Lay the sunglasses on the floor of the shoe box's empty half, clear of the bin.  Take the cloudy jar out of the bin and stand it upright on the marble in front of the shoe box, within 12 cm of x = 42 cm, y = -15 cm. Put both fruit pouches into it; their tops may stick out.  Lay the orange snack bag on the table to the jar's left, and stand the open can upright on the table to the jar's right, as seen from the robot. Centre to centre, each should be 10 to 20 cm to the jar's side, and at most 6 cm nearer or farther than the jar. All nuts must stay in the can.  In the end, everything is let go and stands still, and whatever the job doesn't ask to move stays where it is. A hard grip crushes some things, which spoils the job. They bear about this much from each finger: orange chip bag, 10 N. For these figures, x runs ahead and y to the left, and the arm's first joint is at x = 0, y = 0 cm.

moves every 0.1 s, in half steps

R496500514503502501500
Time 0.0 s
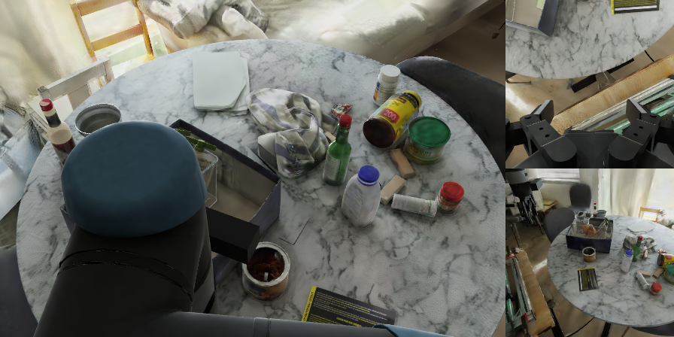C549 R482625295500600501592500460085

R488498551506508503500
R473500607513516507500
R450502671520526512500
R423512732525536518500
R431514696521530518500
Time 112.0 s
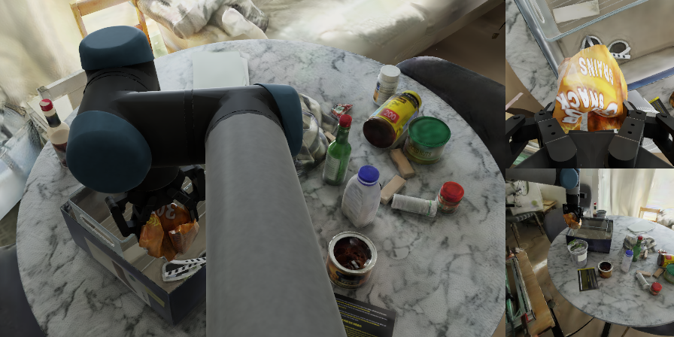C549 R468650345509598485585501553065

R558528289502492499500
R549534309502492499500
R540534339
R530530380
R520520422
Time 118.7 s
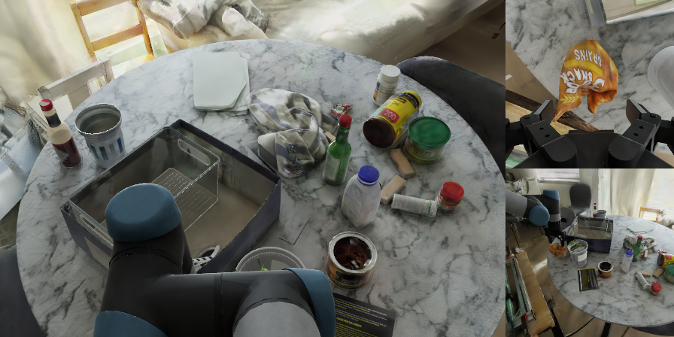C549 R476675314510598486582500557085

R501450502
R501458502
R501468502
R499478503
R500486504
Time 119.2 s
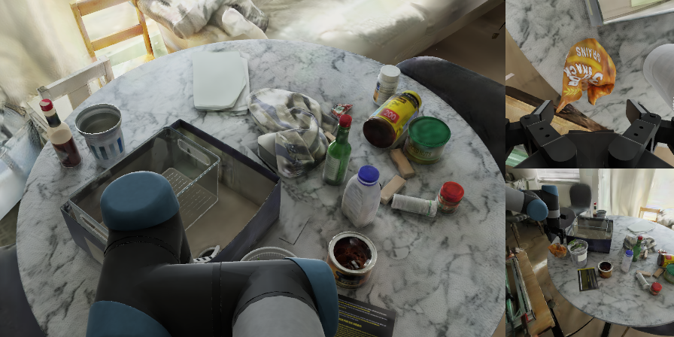C549 R476670314510598486582500557085

R500492504
R501496502
hold
hold
hold
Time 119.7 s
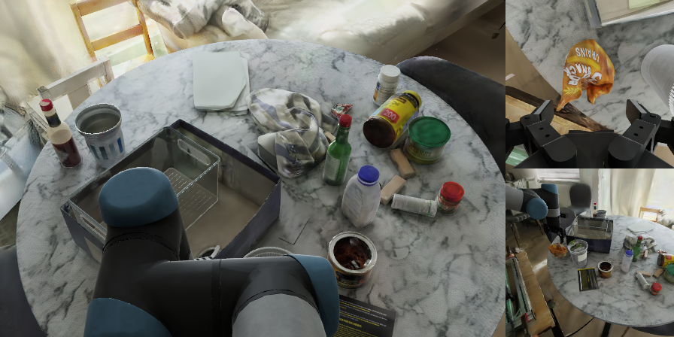C549 R476669314510599486582500557085

hold
hold
hold
hold
hold
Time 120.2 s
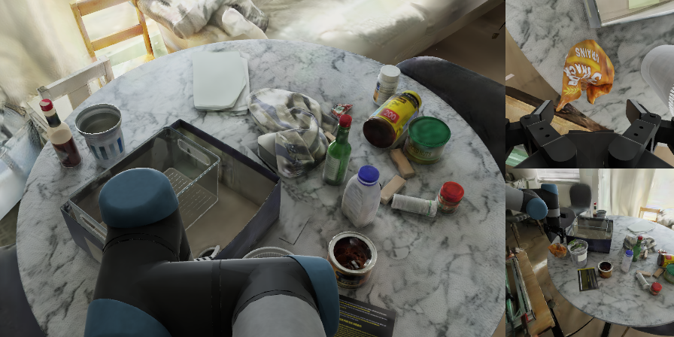C549 R476669314510599486582500557085

hold
hold
hold
hold
hold
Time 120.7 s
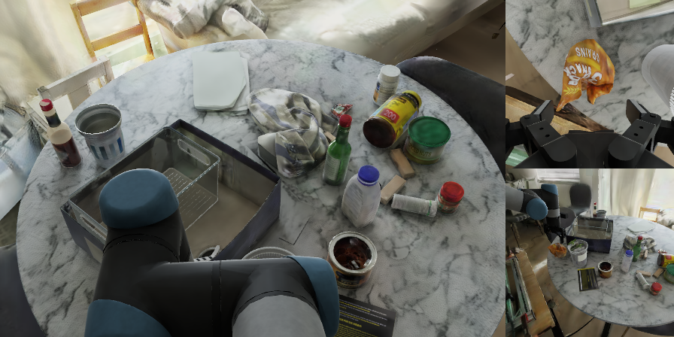C549 R476670314510599486582500557085

done
